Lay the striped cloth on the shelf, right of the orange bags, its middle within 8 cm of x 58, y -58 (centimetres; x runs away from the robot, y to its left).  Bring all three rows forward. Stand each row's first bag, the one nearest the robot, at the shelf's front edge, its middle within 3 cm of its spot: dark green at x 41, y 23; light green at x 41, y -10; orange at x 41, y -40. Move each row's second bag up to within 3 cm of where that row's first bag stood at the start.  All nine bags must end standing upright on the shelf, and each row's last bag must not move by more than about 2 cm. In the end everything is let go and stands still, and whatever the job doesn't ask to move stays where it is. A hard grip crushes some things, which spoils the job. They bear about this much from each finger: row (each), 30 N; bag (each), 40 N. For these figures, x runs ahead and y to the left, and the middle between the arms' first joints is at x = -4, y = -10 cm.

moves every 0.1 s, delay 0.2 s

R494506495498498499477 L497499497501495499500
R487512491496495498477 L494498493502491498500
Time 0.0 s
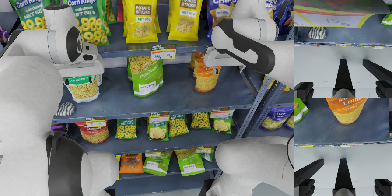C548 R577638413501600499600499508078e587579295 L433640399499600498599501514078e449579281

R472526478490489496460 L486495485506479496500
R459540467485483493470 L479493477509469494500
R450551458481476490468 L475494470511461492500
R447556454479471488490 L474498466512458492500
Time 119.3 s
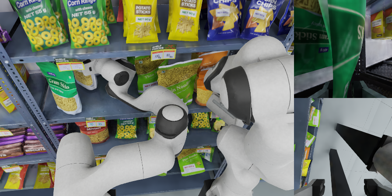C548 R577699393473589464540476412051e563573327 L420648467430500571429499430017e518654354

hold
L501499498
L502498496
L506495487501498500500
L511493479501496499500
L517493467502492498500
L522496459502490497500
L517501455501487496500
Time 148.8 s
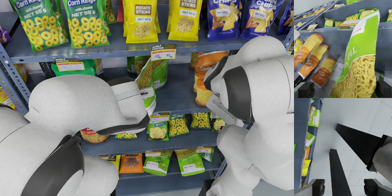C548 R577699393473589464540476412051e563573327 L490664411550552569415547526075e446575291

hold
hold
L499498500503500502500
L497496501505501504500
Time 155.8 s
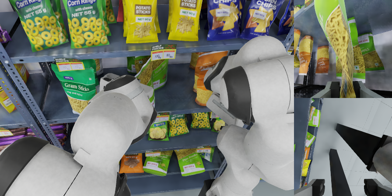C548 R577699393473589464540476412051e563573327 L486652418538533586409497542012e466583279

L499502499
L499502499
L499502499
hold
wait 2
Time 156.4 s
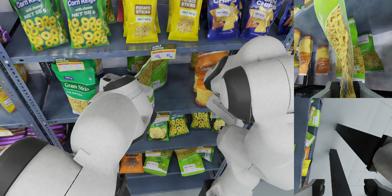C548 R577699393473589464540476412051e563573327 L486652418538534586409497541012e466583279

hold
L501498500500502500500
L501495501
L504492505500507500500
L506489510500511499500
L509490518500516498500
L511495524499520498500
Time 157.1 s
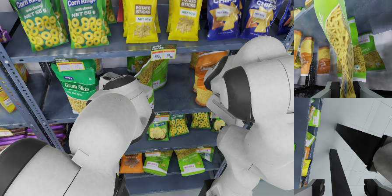C548 R577699393473589464540476412051e563573327 L486651418541534585411495545012e465583279

L513503531498523499500
L514508536497524499500
L512511539497520498500
L510511541498516498500
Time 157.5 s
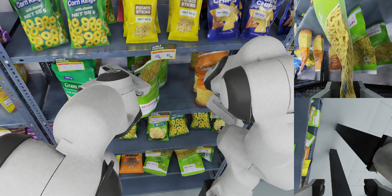C548 R577699393473589464540476412051e563573327 L489647421558533574423494563012e461580283

L504514536499510498500
L500516530500505499500
L494519520
L490520512
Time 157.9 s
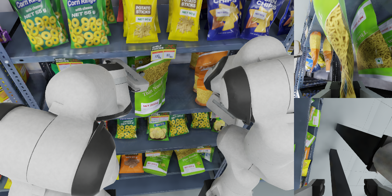C548 R577699393473589464540476412051e563573327 L492649427570535562434498575012e458575294

L488518508
L488520504
L489519504
L491518504
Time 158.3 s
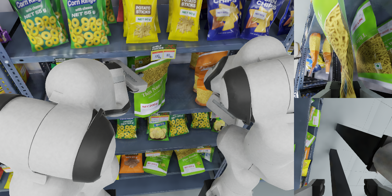C548 R577699393473589464540476412051e563573327 L490652428571534562435498576012e457573298

L494516504502501501515
L495515505502501501515
L496513505501501501529
L496510507501500500519
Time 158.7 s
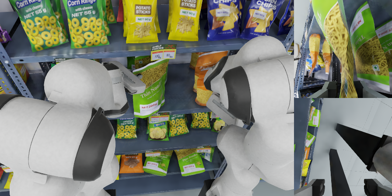C548 R577699393473589464540476412051e563573327 L489653427571534562435498576023e457573298

L497508508501500500528
L497507508502500500516
L497506508502500500517
L497506508502500500506
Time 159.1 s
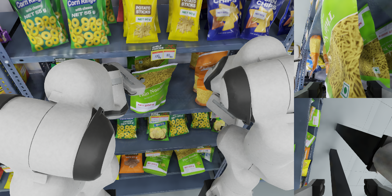C548 R577699393473589464540476412051e563573327 L489654427571535561435498576061e457573299

L497506508502500500505
L498505508
L499503507
L500500507
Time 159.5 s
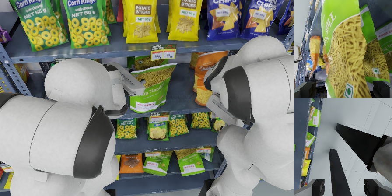C548 R577699393473589464540476412051e563573327 L488655427571535561436497577071e457573300

L502498505
L502497503
L502498501
L501498499
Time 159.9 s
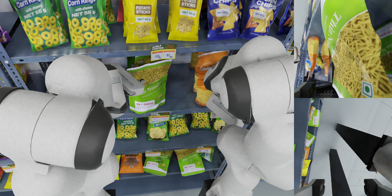C548 R577699393473589464540476412051e563573327 L488656429571534562435497576071e457573302

L501499498
L501499498
L501499498
L501499498
L501499498
L501499498
L501499498
L501499498
L500499498
L500499498
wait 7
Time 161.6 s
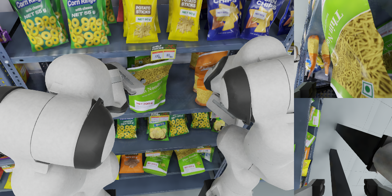C548 R577699393473589464540476412051e563573327 L488655429571533562435497576071e456573302

L497498499501498501500
L496496500502496501500
L493491501506492502500
L491488501508489502500
L490486501510486503506
L489485500510485502506
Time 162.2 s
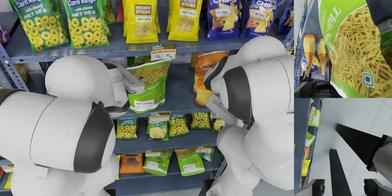C548 R577699393473589464540476412051e563573327 L487654430567532567431494572071e457573300

L491486501509485500505
L492488503507486497500
L491491505505487494500
L490494506503487492500
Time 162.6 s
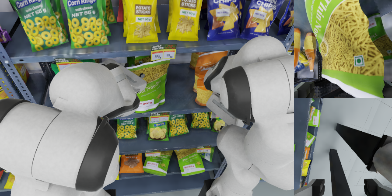C548 R577699393473589464540476412051e563573327 L485649431555525579421487559076e459575295

L490498506502491495500
L492500505501495498500
L493501504
L493501503
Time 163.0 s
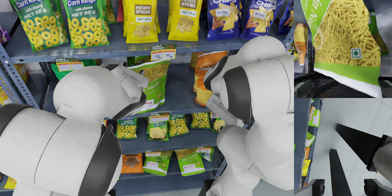C548 R577699393473589464540476412051e563573327 L484646431548518586414491550076e460576293

L494501503
L494501503
L496501503
L498500502
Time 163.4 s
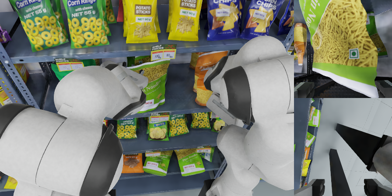C548 R577699393473589464540476412051e563573327 L483646432547518586413491549076e461576293

hold
hold
hold
hold
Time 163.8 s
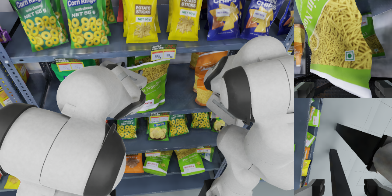C548 R577699393473589464540476412051e563573327 L482647432546519587413491548076e462576294

hold
hold
L496500498500498497500
L492499495499495494500
L487500490498494493500
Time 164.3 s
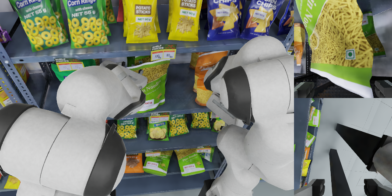C548 R577699393473589464540476412051e563573327 L482646432546518587413491548076e462576293

L484500486497495493500
L485501481493496494500
L488501477490496495500
L493501474486498497500
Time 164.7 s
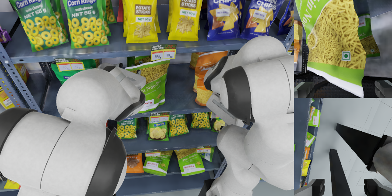C548 R577699393473589464540476412051e563573327 L479647431542516589410496543076e462577291

L497501473485500499500
L499500476486501499500
L500501479489501499500
L501503480490501499500
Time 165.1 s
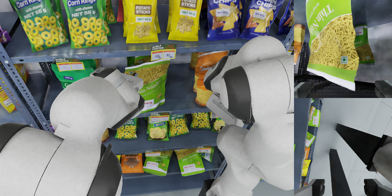C548 R577699393473589464540476412051e563573327 L476647425539525589408502540076e460579285

L501504482491501500500
L501503483491501500500
L501502484492501500500
L501501487493501500500
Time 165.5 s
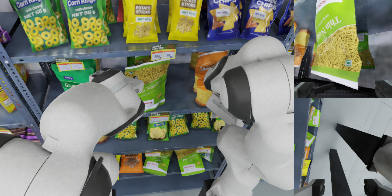C548 R577699393473589464540476412051e563573327 L477648420539532587408506539076e457580281

L501501487493501500500
L500501487493500500500
L500501488494500500500
L500501491495501500500
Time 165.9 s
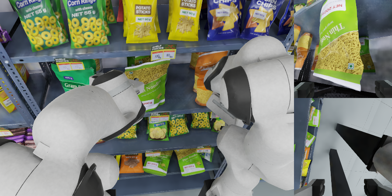C548 R577699393473589464540476412051e563573327 L477649417538536585408508538076e454580279

L500500493496501500500e485500499
L499500495497501500500
L499500496
L499500497
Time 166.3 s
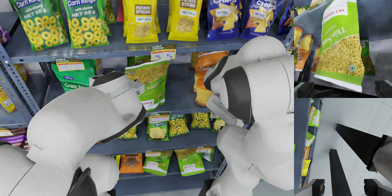C548 R577699393473589464540476412051e563573327 L478649416538539584408509538076e452581278

L499500497
L500500497
L501500498
hold
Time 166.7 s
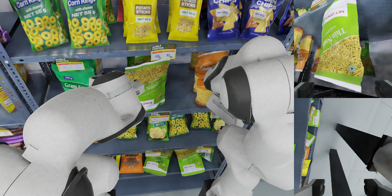C548 R577699393473589464540476412051e563573327 L477649415538540583408509538076e450580278

hold
hold
hold
hold
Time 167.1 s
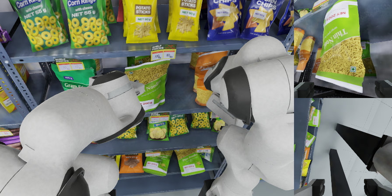C548 R577699393473589464540476412051e563573327 L478649415539540583408510538076e449580278

hold
hold
hold
hold
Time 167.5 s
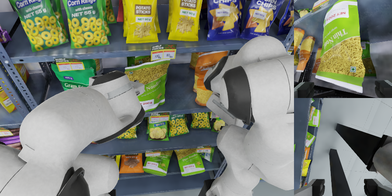C548 R577699393473589464540476412051e563573327 L478649415539540583408510538076e449580278

hold
hold
hold
hold
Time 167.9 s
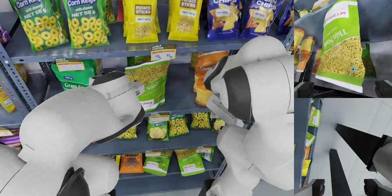C548 R577699393473589464540476412051e563573327 L478649415539540583408510538076e449580278

hold
hold
hold
hold
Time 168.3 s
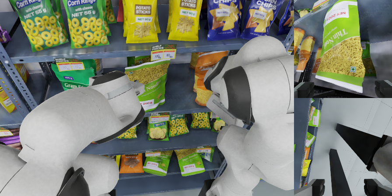C548 R577699393473589464540476412051e563573327 L478649415539540583408510538076e449580278

done
